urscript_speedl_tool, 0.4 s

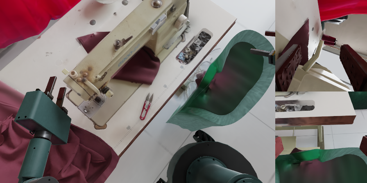R 428 604 345, -59 63 51, 67 3 74, 86. L -226 530 164, 0 34 94, -21 -92 33, 41. Camera 687, 0 96 27, 100 0 0

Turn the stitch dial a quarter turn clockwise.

speedl(in_tool([0.000, 0.001, 0.001, 0.00, 0.00, 0.00]), a=5) # right
rq_move(0) # right
speedl(in_tool([-0.002, 0.012, 0.005, 0.00, -0.02, -0.04]), a=5) # left
rq_move(129) # left
